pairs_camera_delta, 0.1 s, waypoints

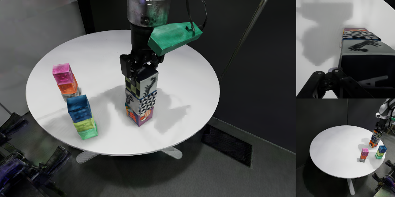R -16 -61 443, -8 67 74, -74 45 -49, 67. Camera 493, 7 -67 -74

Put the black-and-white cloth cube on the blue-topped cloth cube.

position x=+0 y=+0 z=+1 rotation rx=-0.1 ry=+0.0 rz=+0.0 grip=+17
